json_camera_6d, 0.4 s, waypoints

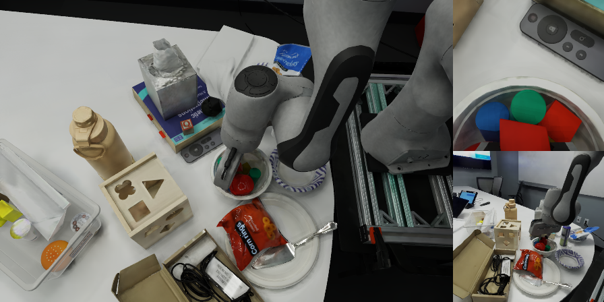R 19 21 761, -11 49 86, 37 -79 49, 31. Camera 777, 1 -45 -89
{"arm": {"position": [0.019, 0.021, 0.761], "rotation": [-0.923, -0.374, 0.093, 0.369, -0.788, 0.493], "gripper": 0.031}}

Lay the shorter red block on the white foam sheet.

{"arm": {"position": [0.055, -0.011, 0.671], "rotation": [-0.917, -0.387, 0.091, 0.380, -0.785, 0.489], "gripper": 0.025}}
